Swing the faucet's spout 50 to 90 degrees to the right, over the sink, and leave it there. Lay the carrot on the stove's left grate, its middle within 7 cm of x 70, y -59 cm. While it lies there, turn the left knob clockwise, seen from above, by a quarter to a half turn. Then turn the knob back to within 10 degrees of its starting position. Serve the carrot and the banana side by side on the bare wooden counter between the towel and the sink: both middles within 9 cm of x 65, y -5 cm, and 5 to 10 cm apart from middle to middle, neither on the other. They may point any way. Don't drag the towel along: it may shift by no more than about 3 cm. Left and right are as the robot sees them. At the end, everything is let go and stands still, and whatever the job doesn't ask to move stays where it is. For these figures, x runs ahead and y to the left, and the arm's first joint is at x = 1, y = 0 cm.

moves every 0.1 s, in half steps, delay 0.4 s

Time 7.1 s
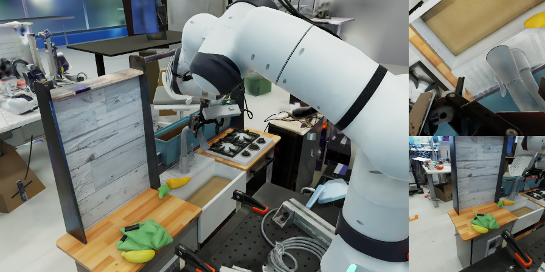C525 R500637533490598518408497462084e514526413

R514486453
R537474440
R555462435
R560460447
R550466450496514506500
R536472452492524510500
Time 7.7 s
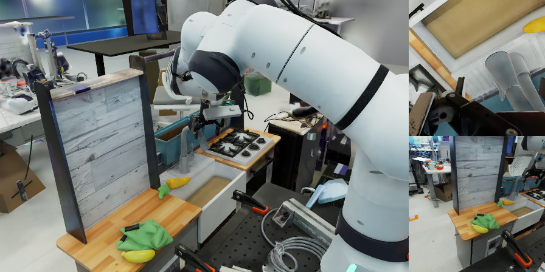C525 R501637529490598517408498461084e514524411

R520480457489536515500
R508484460485546517500
R498486458481550517500
R494488460479552517500
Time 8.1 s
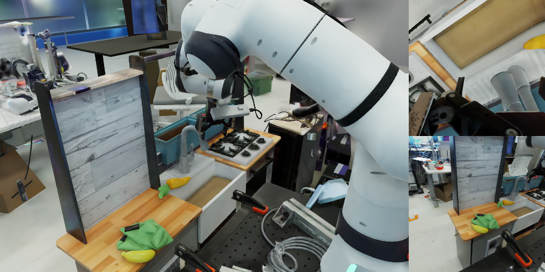C525 R508633521491598516407498463084e513516406

R490488460479554517500
R488488463479554519500
R488488463479556519500
R488488463479556519500
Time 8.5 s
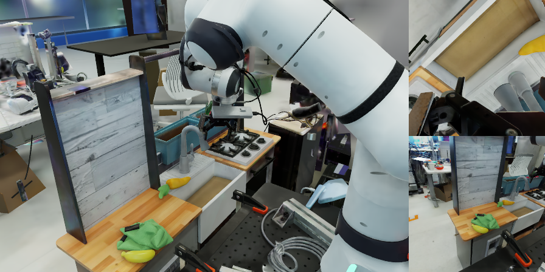C525 R510633514487599509402489483084e514511404

R486488465479556517500
R486490467479556517500
R485490471479554517500
R483492475479556519500
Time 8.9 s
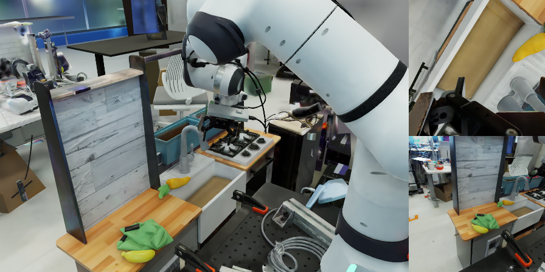C525 R509633508482598503402482505084e515509403

R481496481479556519500
R479498483479556519500
R467512488477556519495
R457524490477556519495
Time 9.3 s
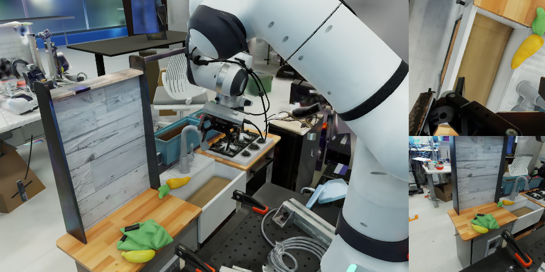C525 R507633502475597498408477531084e516507403

R444540509481548519486
R441554527483542515490
R438566545485538513492
R456556550490528508500
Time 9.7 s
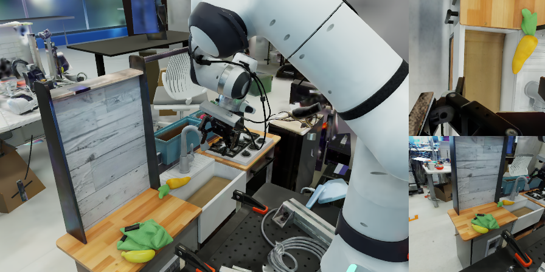C525 R504635498468594495420475554082e516507403

R455564558490526506491
R453570564490528506491
R445574567490528506492
R455566560492524506500
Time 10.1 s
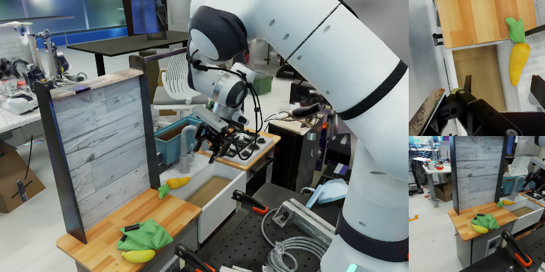C525 R495641497459591494434475571069e516511406

R461564556492522504491
R466558554492520504491
R468552552494520504493
R470546547494518504500
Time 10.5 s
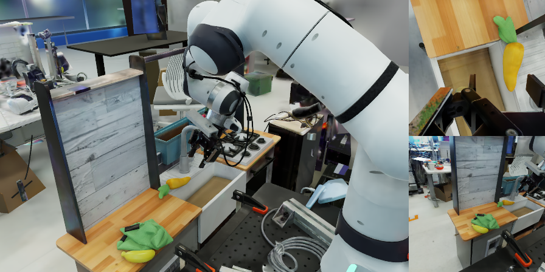C525 R489648501456590494441476577060e515517409

R476542543496516504500
R478538539496514504500
R482536537496514504500
R484534535496514504500
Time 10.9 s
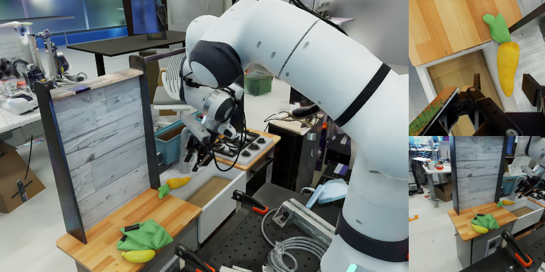C525 R484653504455589494446478581051e515524413

R486534535496512504500
R486534533496512504500
R487530531498512502500
R491528526498510502500
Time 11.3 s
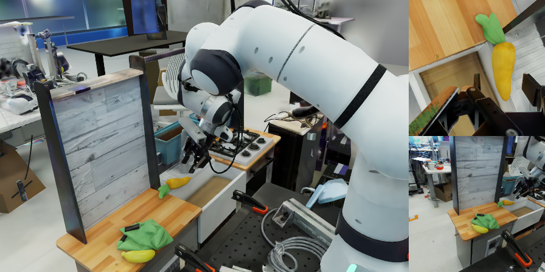C525 R481657506453588494450479584051e515528415

R493524524498510502500
R495522524498508502500
R497520524498508502500
R499520522498508502500
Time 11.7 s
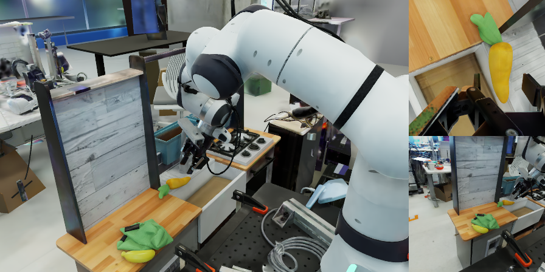C525 R480658508453588494451479585051e515531416

R499518520500506502500
R499514512
R496506506
R496500502
